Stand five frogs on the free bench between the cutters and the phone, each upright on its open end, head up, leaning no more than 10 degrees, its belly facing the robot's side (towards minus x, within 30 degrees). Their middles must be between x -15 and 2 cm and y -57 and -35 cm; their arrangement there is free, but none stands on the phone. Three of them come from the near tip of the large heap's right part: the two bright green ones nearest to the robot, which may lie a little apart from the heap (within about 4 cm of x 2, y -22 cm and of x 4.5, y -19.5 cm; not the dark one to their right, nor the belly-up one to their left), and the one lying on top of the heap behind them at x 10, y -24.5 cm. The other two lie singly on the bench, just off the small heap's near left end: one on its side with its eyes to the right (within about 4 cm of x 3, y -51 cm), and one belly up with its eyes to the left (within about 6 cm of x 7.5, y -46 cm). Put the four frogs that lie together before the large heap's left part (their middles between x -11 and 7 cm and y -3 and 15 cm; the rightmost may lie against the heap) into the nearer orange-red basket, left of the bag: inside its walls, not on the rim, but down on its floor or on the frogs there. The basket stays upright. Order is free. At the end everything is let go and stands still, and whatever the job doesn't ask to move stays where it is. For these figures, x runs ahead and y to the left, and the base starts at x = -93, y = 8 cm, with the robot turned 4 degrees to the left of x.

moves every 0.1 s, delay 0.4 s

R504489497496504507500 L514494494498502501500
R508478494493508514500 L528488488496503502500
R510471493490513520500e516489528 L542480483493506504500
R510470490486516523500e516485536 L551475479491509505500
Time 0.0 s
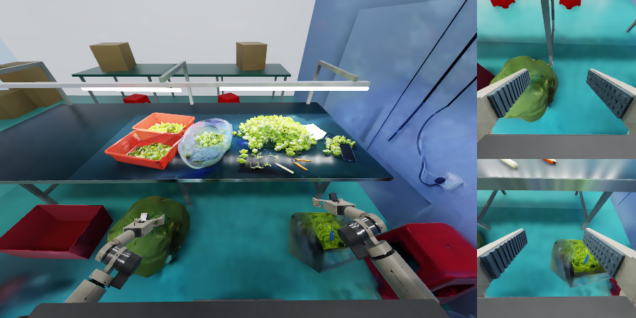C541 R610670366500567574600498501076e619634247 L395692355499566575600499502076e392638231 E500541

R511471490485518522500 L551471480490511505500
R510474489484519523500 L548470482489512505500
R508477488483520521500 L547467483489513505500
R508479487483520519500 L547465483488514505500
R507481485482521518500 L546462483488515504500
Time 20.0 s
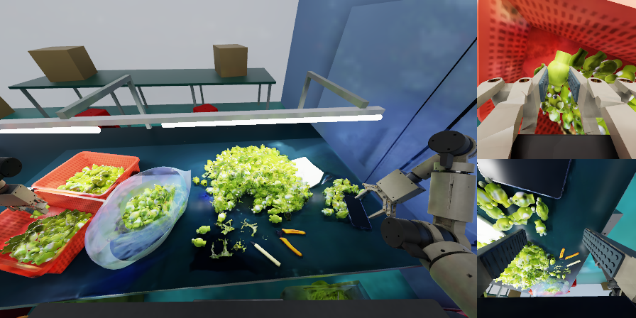C541 R623640332463593499502500400076e630606289 L293651337477596512596521519026e332586268 E500541

hold
L500500500500499500518
L500500500501499500518
L500500501501500500514
L500500500
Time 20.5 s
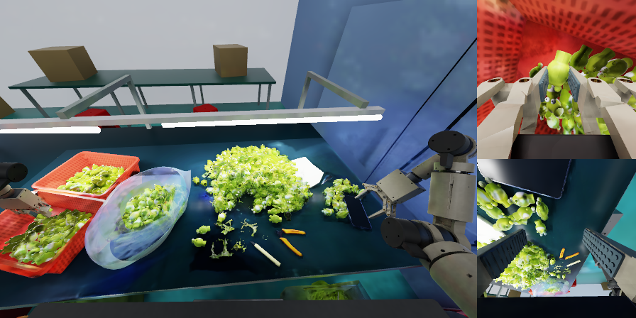C541 R623640332463593499502500400076e630606289 L293655336477597512596521519026e333588268 E500541

hold
hold
hold
hold
hold
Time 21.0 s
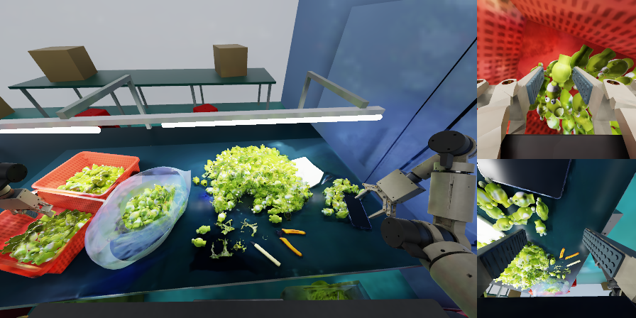C541 R623640332463593499502500400076e630606289 L293655336477596512596521519043e333587268 E500541

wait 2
L502482500
L504465501
L520456506499503500500
L536453508498505500500
L548461511498508500500
L555470513498510499500
L558475514498512499500
L559476514497513499500
L560479512496514499500
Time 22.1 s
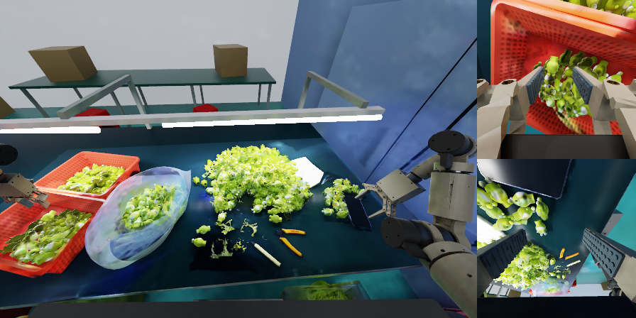C541 R623640332463593499502500400076e630605289 L304636338477597510597521513043e333582272 E500541

L561480511497515499500
L562484509497516499500
L563489506496517499500
L565495503496517498500
L565499500496517498500
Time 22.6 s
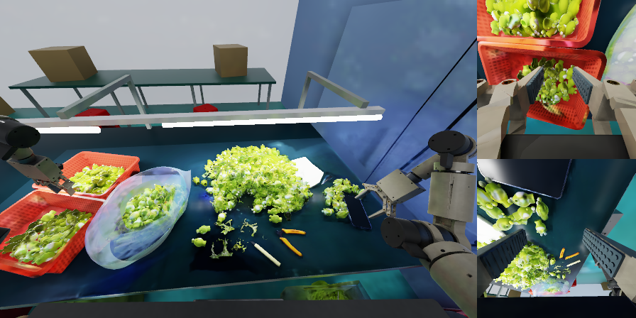C541 R623640332463593499502500400076e630605289 L339622344482598509597519486043e343579285 E500541

L564502498497518498500
L565504497497518498500
L562504496497517499500
L559504496497517498500
L561504496497517498500e531496513
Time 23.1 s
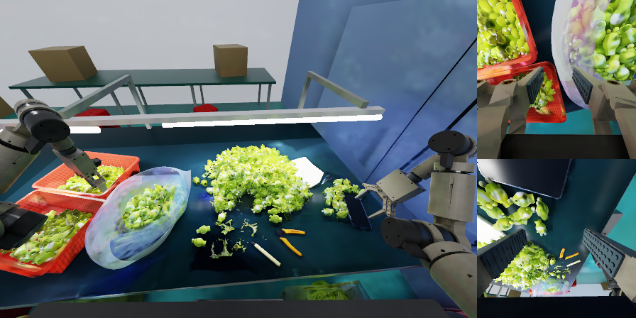C541 R623640332463593499502500400076e630605289 L370620345487599506589515457043e356579296 E500541

L564504496497517498500e534495513
L564505496497517498500
L564506496498517498500
L562511492498516498500
L561516489498515498500
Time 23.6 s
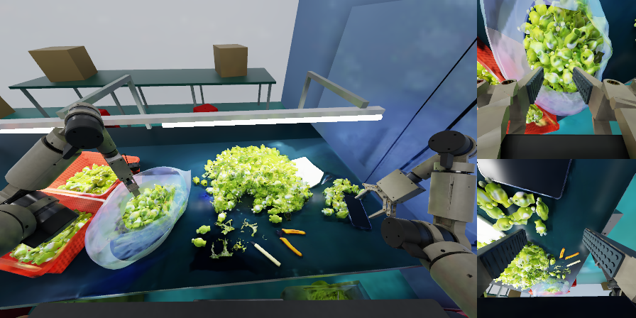C541 R623640332463593499502500400076e630605289 L404623343492600504571509430043e373580303 E500541

L556526485498514498500
L551533481499514498500e538529491
L545539477499512498500e535537486
L543543474498511498500
L534537479499508499500
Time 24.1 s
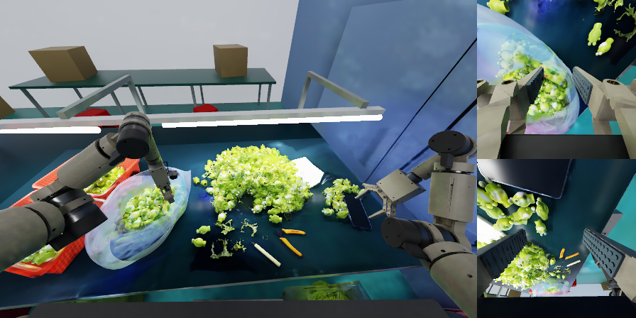C541 R623640332463593499502500400076e630605289 L438630339497600502548503412043e394582306 E500541

L527530483499505500500
L519521487e520520486
L512514491e517519486
L507508494
L502502499
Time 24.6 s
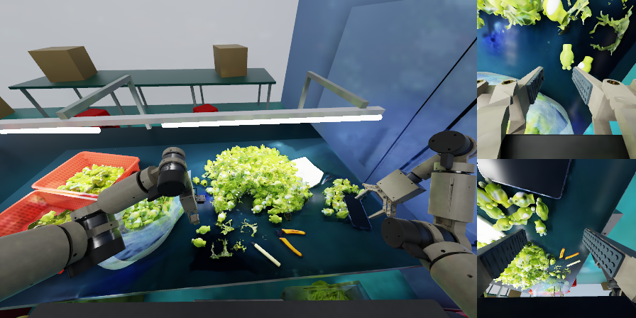C541 R623640332463593499502500400076e630605289 L460649328500600500531500405043e408595301 E500541

hold
hold
hold
L500508500
L499517500
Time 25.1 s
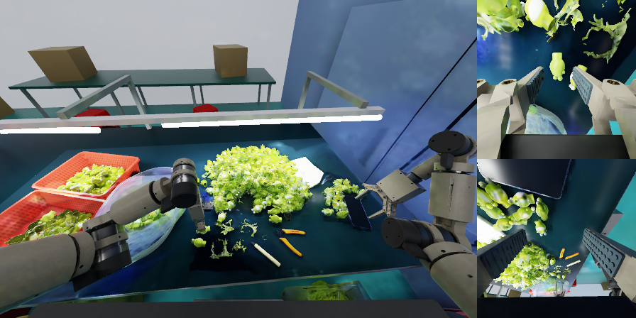C541 R623640332463593499502500400076e630606289 L464655325500600499530500405043e414601297 E500541

L498521500
L499520500500499500500e503516489
L499517499e505516488
L501516497
L500511499
L500507500
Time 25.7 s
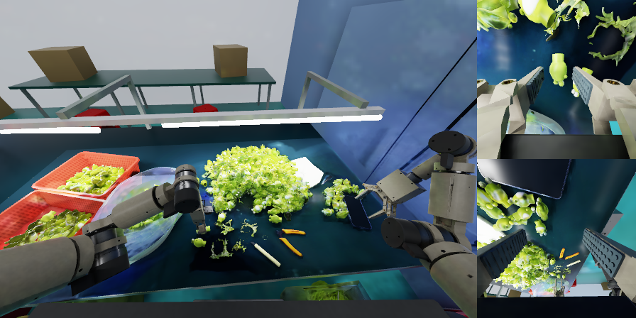C541 R623640332463593499502500400076e630606289 L464661326500600500530500405043e413604295 E500541

L500503500
Le504504496
Le504504496
hold
hold
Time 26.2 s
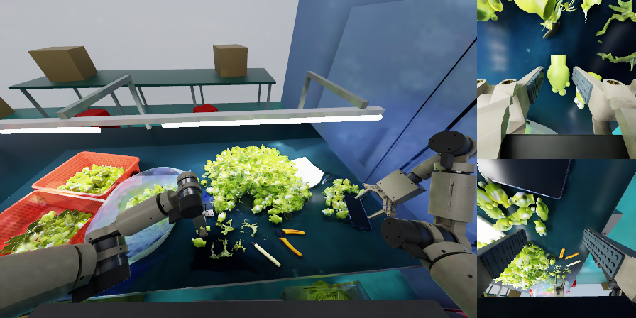C541 R623640332463593499502500400076e630606289 L464667325500600500531500405043e414608292 E500541

hold
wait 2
L500500500500500500477
L500500500500500500477
L500500500500500500484
L500500500500500500495
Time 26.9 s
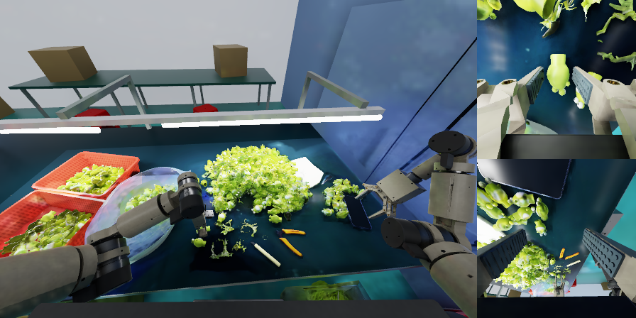C541 R623640332463593499502500400076e630606289 L464667325500600500531500405043e415609291 E500541

L500500500500500500495
L500500500500500500495
L500500500500500500505
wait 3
L499480501
L498460501
L490448508501498500500
L481442514501496501500
L471447521501495501500
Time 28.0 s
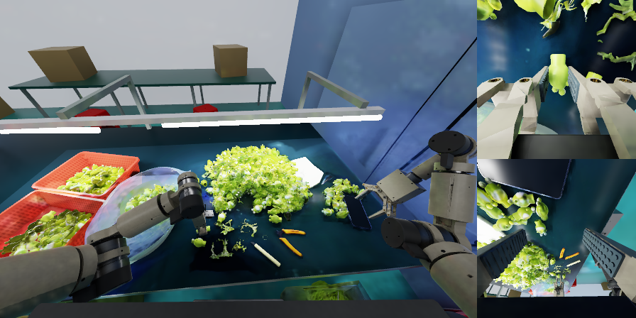C541 R623640332463593499502500400076e630606289 L463664325499600499530500405025e415607292 E500541

L463453526502494501500
L454460526502493501500e467470520
L450466524502492501500e461471518
L439473521502491503500
L433479516502491503500
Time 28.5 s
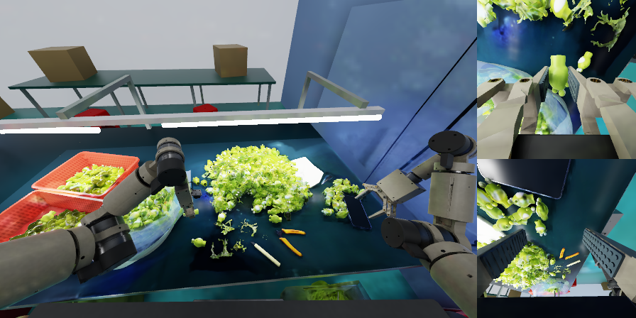C541 R623640332463593499502500400076e630606289 L453639331498600500536501407025e413596299 E500541

L433486511502490502500
L435492507502490502500
L435494505502491502500e446493494
L434495504502490502500e443489491
L432494504503489503500
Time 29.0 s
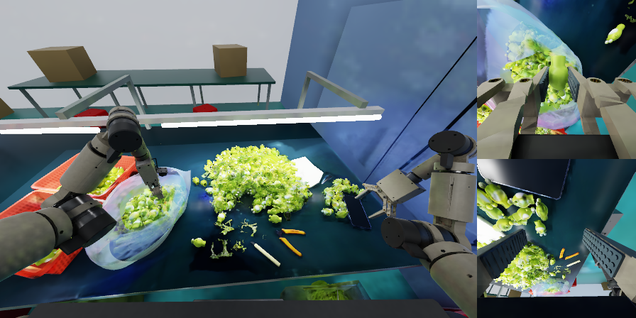C541 R623640332463593499502500400076e630606289 L422624342494600502550505414025e393586305 E500541

L434494504503490502500
L434495504503490502500
L434495504503489503500e458485482
L431497500502489502500e458486478
L427499496503489502500
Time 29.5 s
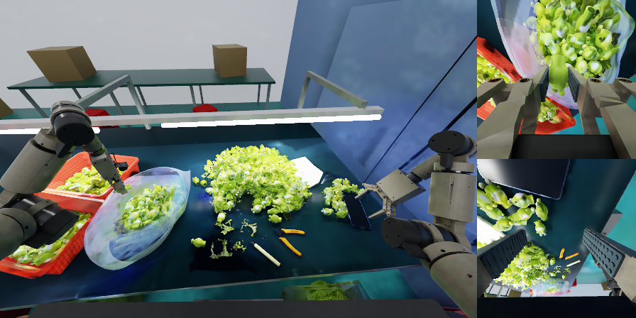C541 R623640332463593499502500400076e630606289 L386621344490599505565511424025e367583300 E500541

L432505489503489502500
L436509483502490502500
L439514478502491502500
L441517473503491502500
L442519471503491502500
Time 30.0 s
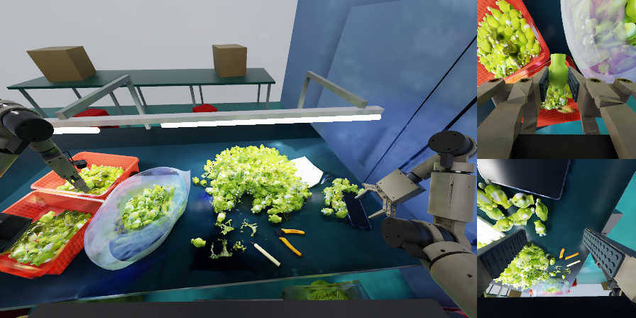C541 R623640332463593499502500400076e630606289 L350620344485598508578517439025e346579288 E500541

L443520470502492502500
L441521468502493501500
L439521467502492501500
L444527469501493502500
L449534472501494501500
